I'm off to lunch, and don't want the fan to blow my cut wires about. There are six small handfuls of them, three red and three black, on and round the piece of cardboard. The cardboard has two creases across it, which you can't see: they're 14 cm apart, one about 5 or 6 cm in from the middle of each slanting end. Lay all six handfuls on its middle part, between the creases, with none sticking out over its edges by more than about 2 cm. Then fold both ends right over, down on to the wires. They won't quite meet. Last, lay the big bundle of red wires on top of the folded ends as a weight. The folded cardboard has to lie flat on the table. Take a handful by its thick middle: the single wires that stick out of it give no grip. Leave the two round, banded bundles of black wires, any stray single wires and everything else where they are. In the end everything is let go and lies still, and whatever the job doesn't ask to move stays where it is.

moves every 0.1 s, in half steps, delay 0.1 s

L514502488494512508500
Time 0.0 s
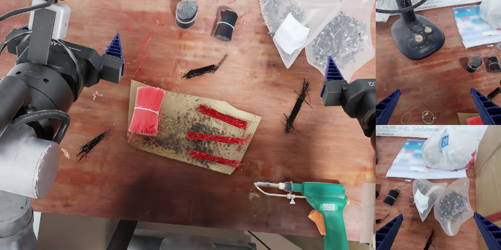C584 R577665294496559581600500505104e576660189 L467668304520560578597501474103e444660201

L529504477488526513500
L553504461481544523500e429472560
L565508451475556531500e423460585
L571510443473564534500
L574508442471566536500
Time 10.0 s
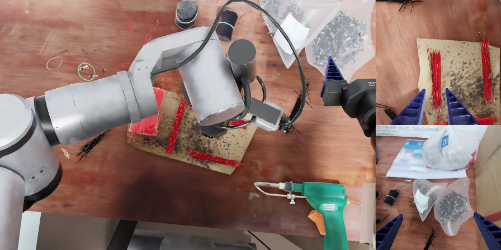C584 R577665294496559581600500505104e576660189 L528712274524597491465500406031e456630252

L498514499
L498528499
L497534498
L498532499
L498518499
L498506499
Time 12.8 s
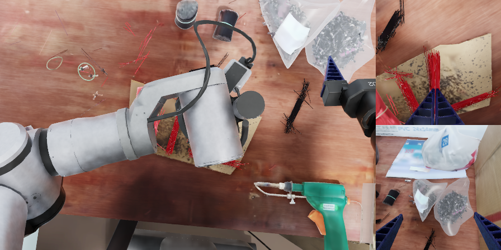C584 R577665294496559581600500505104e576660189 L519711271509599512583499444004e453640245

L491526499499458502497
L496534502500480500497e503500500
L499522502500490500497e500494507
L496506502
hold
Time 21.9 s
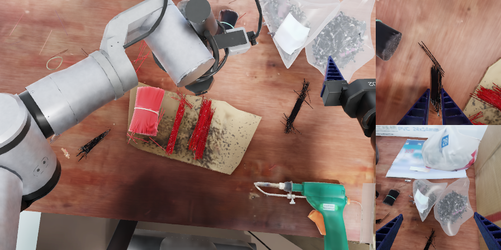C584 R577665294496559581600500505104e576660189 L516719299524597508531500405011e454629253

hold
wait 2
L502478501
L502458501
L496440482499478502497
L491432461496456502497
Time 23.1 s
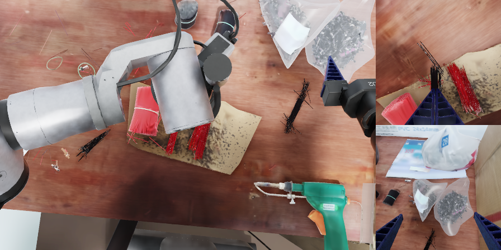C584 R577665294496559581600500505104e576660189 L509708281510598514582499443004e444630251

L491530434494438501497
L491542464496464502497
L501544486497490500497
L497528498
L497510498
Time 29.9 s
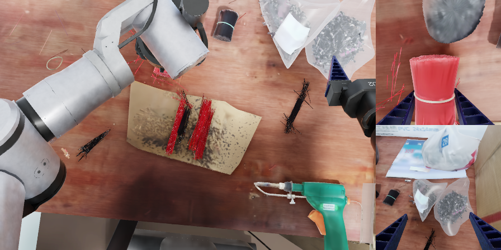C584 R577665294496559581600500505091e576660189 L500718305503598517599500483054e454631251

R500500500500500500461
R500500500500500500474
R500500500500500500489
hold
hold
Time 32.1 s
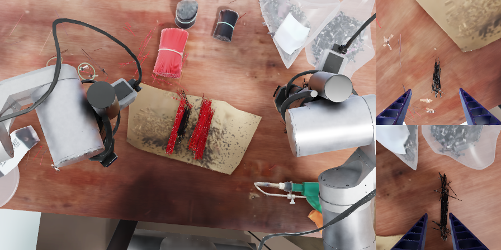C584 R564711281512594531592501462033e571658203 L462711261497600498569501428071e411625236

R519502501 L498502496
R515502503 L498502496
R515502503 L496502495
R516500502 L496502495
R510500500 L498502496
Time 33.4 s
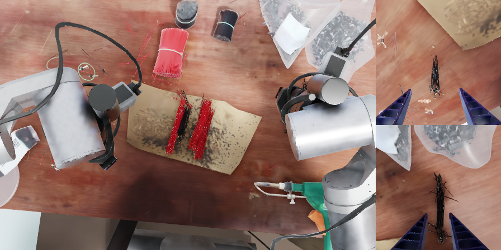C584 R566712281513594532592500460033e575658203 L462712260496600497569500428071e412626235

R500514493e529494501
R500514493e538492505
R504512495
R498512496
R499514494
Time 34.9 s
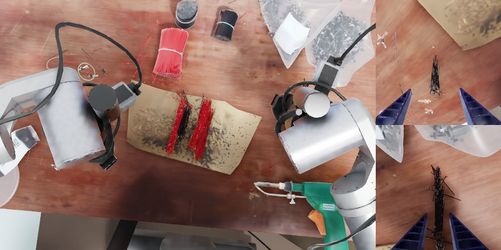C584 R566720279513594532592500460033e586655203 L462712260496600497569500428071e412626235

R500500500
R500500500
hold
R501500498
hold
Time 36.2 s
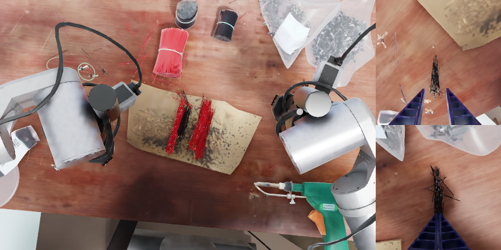C584 R565717279513594531592500460004e586655203 L462712260496600497569500428032e412626235

R405456491512494518500e494504495
R370478478511490525497e483510485
R362492479513488527497
R356498477512490528497
R357498476512490528497
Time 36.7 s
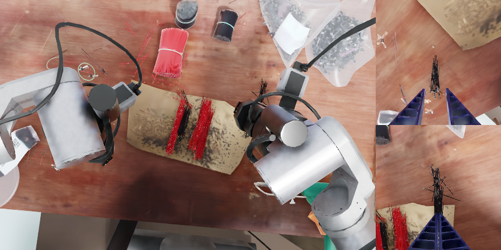C584 R542709276496592539592518466004e583656202 L462712260496600497569500428032e412626235

R364506476511490525497e478508482 L500514500500502500500
R370514475511490525497e487506488 L500528503498506499500
R423534484507492515497 L500536500
R470550491501496506497 L498536499
R497534498 L500522497
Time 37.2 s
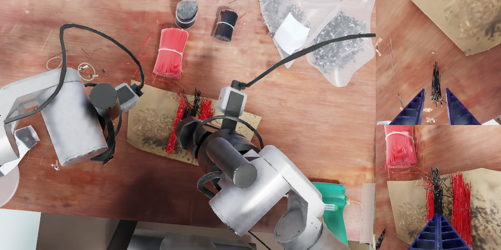C584 R510713271473585546588541476004e576659197 L462717261497600497567500426032e413627235

R500510497e508498506 L500508497
R497498500e508498506
hold
R496498502
hold
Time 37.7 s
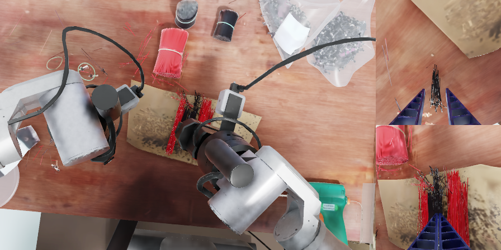C584 R510717271473585545588540476004e577659197 L462719260497600496567500426032e413628235

hold
hold
hold
R500478500500500500519 L500500500500500500468
R503458500500502500519 L500500500500500500468
R540460482497512493514 L500476500500500500482
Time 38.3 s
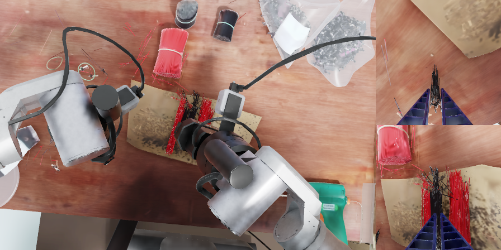C584 R510715270473585546588540476008e577659197 L462719260497600496567500426018e413629235

R580474464496520485500e538496485 L500454500
R602490451493524483500e548494475 L544444514503486500500
R602498448491522481500 L587444526507472497500
R580502457493518485500 L624464530509466494497
R559502469495514489500 L630486532508462496497
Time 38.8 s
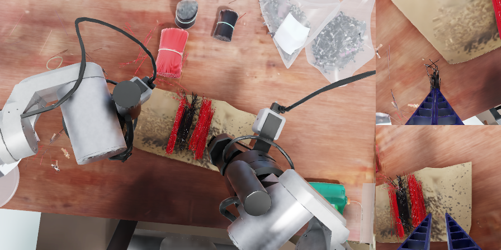C584 R530709261493589545587528459022e585658193 L473710261497600497576500436003e420629240

R530502482496508495500 L635496531506460495497
R512502494 L633496532507458497497
R504500498 L624506530507460497497
R504500498 L616516527505464496497
R504502498 L563536516501478498497e564502507
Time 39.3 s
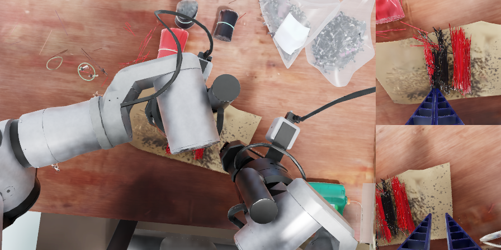C584 R536709258498590544586524455022e586658190 L507710268501600503594500467003e446636247

R504502498 L523548506500492500497e527502500
L495532504
L498508499
L500500500
hold
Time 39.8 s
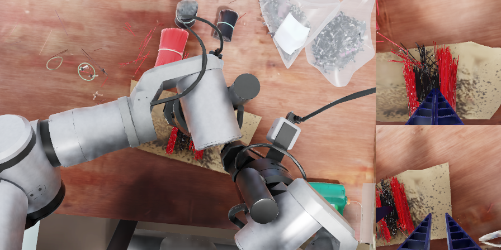C584 R536709258498590543586524454022e586658190 L513717270501600503597500474003e453637247

hold
R500500500500500500540 L500478497501500496517
R500500500500500500540 L498458496500500493517
R500500500500500500527 L491466481500496466513
R500500500500500500508 L486482468501492437500
R495504506500500493500 L472496453500492431500
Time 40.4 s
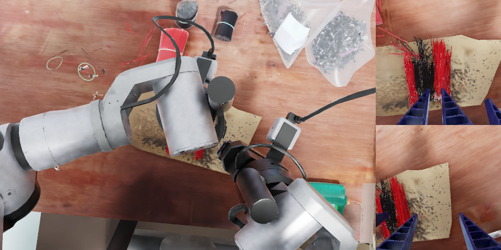C584 R536709258498590543586524454062e586658191 L512712267518598504595483474019e442638243

R489508515498500486500 L480494453500494431500
R482508519496498485500 L482506470500494453500
R485508521496500485500e469496557 L482520487499492474500
R489506512497500490500e486494539 L496510499501496488500
R494500505 L493504507
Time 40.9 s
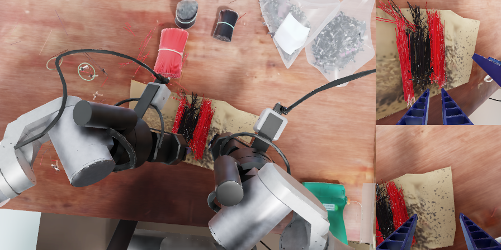C584 R534711262509591541587513453062e580658198 L508714258558582504580445478019e415641223

L500494510
R497498500 L500494510
R494498501 L500494510
R496498502 L500494510
L499496504
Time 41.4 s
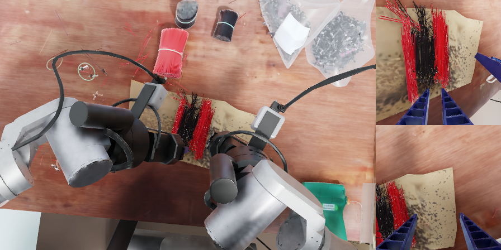C584 R534711262509591540588512453062e580658200 L508714258558582505580445478019e415641222

hold
hold
hold
hold
R500508500 L498508499500500500480
R501514498 L498516499498500499480
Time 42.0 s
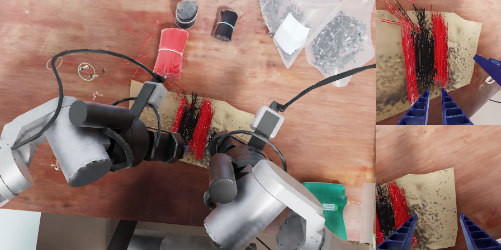C584 R534711262509591541588512453062e580658200 L508714259558581506580445478014e415641222

R501522498 L500524497498500499492
R504528498 L501530496
R505526496e514496505 L501526491
R504520498e516494509 L501522488
R502508501 L501512491
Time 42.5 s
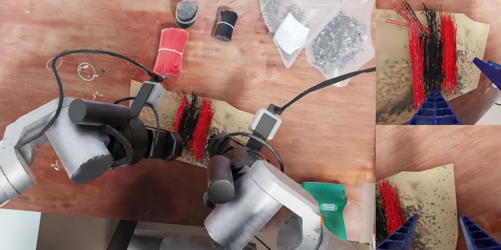C584 R534717261509591540587512453062e581657199 L507718260558581506580444479000e416642221

L500508490
L500508490
L500508490
L500508490
L500508490
L500506490
L500506490
R500504500 L500506490
R500508500 L500508490
R503510500 L500508490
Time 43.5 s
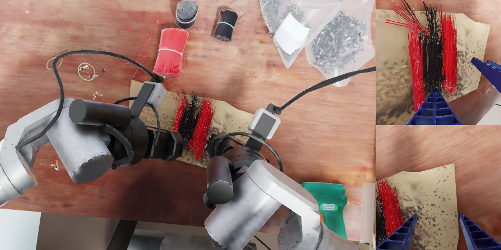C584 R534718262509591541588512453062e582657200 L508718260559581506580444479000e416642221

R503510500 L500506490
R501510498 L500506490
R501510498e510496510 L500506490
R500500500 L500506490
R500500500500500500500 L500506490
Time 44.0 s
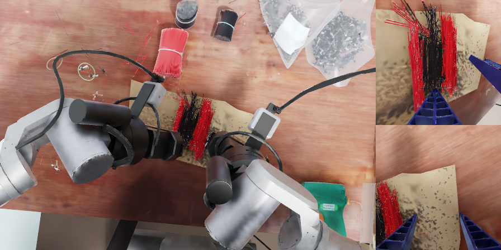C584 R534718263509591541587513453063e583657201 L508718260559581506580444479000e416642221

R501500498 L500506490
L500506490
L500508490
L500508490
R501502498500500500466 L500508490
R501502498500500500466 L499512492
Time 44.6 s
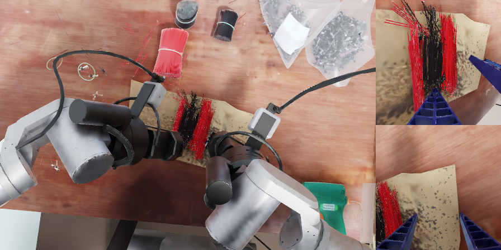C584 R534719262509591541587513453057e583656201 L508718260559581506580444478000e416642221

R497500500500500500478 L497512490
R487498501500498503494 L497510488
R484498501 L497510488
R484496501 L497510488
R484490501 L497510488
R484486501 L497510488
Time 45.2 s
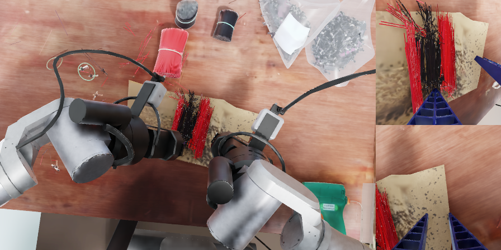C584 R536719262511591541587511452031e584656201 L508718260559580507580443478000e416642221

R483482503e503494517 L497510488
R482478504e503494520 L497510488
R481476506 L497510488
R479478505 L497510488
R481484506 L497510488
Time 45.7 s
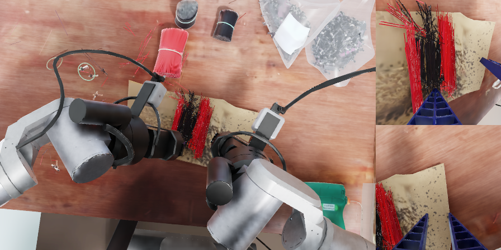C584 R536716262511591540587510452031e584655204 L508718260559580507580443478000e416643221

R484490505 L497510488
R484494505 L497510488
R484494505 L497510488
R484494505 L497510488
R484494505 L497510488
R484494505 L497510488
R484494505 L497510488
R496498495501498508510 L497510488
R508502486502498511510 L497510488
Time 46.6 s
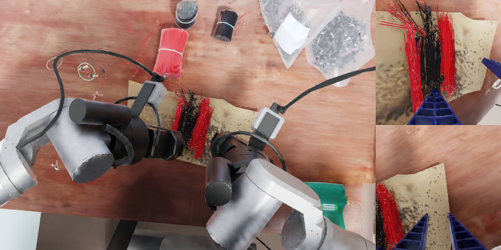C584 R536715262510591541587511453033e585655203 L508718260559580507580443478000e416643221

R507510487501498513505 L497510488
R502516497502500514500 L497510488
R492508504503500512500 L497510488
R488500503501500508500 L497510488
R483484507503500510500 L497510488
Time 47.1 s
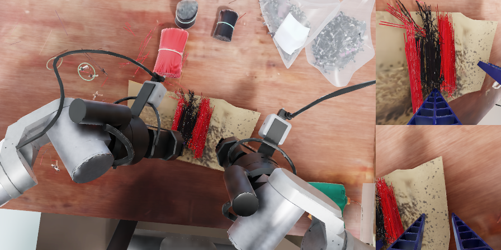C584 R535717260500591542586522454040e591655198 L508718260559580507580443478000e416643221

R481476506503502510500 L497510488
R471468509504498508500 L497510488
R462464512504494508500 L497510488
R445468515505490511500 L497510488
R433470518508488513500 L497512488
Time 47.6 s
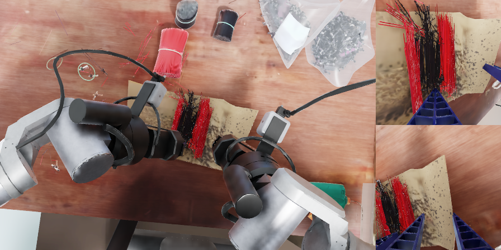C584 R532713261496590543586525455042e590655199 L508718260559580507579443478000e416642221

R441482514509484514500 L497512488
R460496508511484513500 L495512486
R465510507509484511500 L495512486
R462518505509484511500 L495512486
R470522503507488507500 L495512486
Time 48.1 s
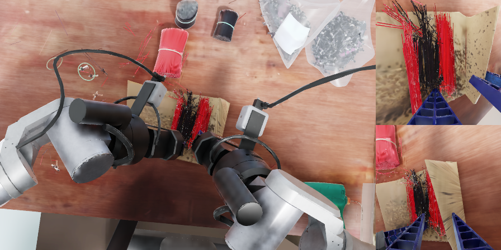C584 R518710265479584550587539470041e590655199 L508718260559580507579443478000e416642221

R480524500505492506500 L495512486
R491518499502496504500 L495492486
R500514497 L495472486
R501510498 L489460495
R501508498 L485456507
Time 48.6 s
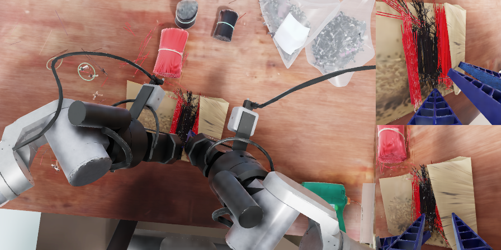C584 R515714266473581551586544476040e591655198 L507716258558581505580444479000e415641221

R501504498 L490472510
R502504497 L498488506
R500502497 L502496501
L500496503
L502496504
L500496503
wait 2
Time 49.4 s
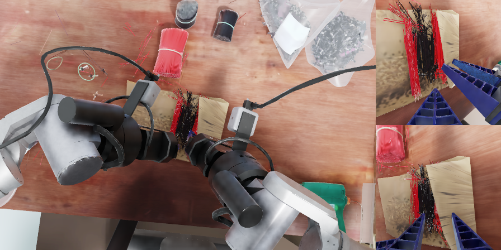C584 R515714265473581551587544476040e591655198 L505711259558581505580444478000e412638221

hold
R500500500500500500460 L486486505502500501540
R500500500500500500460 L471474509502498501540
R498484499500500500475 L451478534502488524540
R497468498500500500495 L437490553504480545532
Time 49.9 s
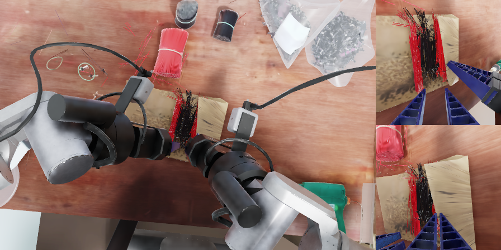C584 R515714265473582551587543476003e590655198 L500709261554584507583448481036e411636223

R474476481 L446492565509480553518
R456492466 L447504556506478556507
R460512463 L461520536503486540500
R480520480 L468532521502494521500
R495514496 L478526504499498509500
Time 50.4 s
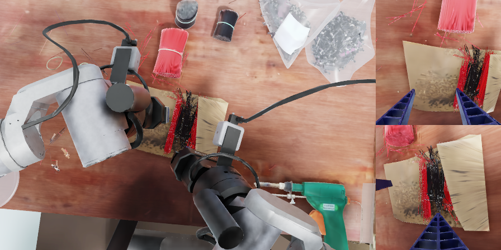C584 R508713259473582551587543476000e586657196 L487709275516597518599485495061e419635234

R497504498 L494512495
R498496503 L502506494e505508496
R499496502 L502504494
hold
hold
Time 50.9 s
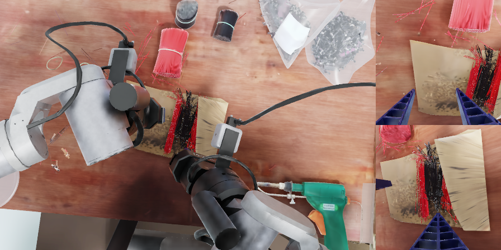C584 R508714258473582550587543476000e586657195 L485711275513598518599488496061e420636234

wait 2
R496506505502496501500 L496508499
R493512507502494501500 L493514500500496500500
R496522505501494498500 L490522497499494502500
R495526504 L490526497499494502500
R499524502 L494524495
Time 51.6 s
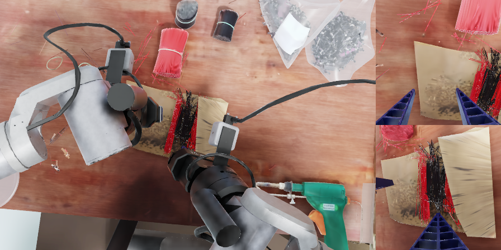C584 R507716259471581551587544479000e586657196 L483713275512598518599488498061e419636233

R499516502 L496522492
R500510500 L500514493
R502508497 L500508493
R504506495 L500506493
R504506495 L500506493
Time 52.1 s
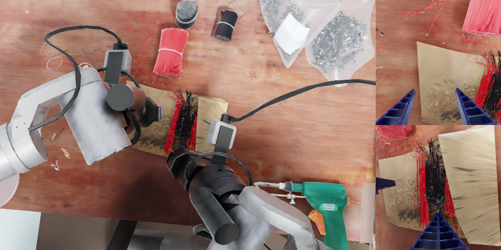C584 R506718260470581551587545480000e586657195 L483716276512598519599488500061e420637232

R504506495 L500506493
R502506497 L501504496
R502506497
R504508495
R504508495
R504506495 L501504498
R504506495 L501508498
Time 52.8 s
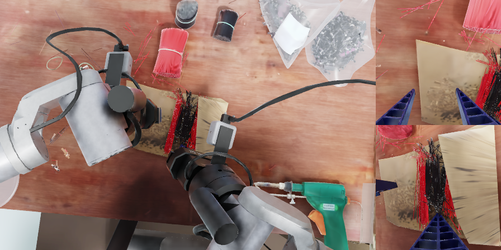C584 R506718260470581551587545480000e586657195 L483717275512598518599488500061e420638232

R504506495 L500510500
R504506495 L498508499
R502506497 L498506499
R502506497 L500500500
R504508495
R504508495 L500498500
R504506495
R504510495 L500500500500500500466
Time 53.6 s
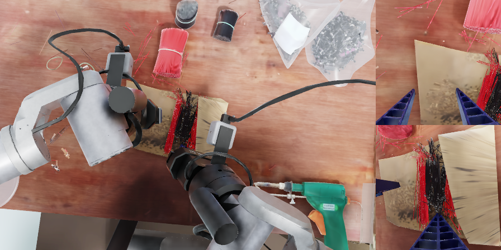C584 R506718260470581551587545480000e586657195 L483718275512598518599488499061e420638232

R504512495 L500502500500500500466
R505512496 L500502500500500500479
R505512494 L510498497500502497495
R505510494 L512496497
R505510494 L512494497
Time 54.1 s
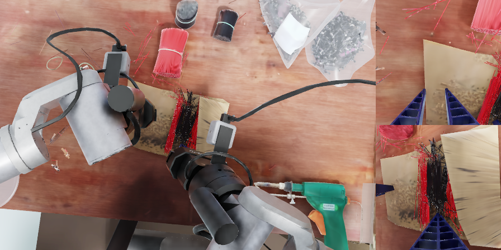C584 R506719260470580552587545480000e586657195 L481719276510598518599490500030e420638232

R505510494 L512490497
R505510494 L512486497
R505510494 L514482498
R505510494 L514478498
R505512494 L517476497
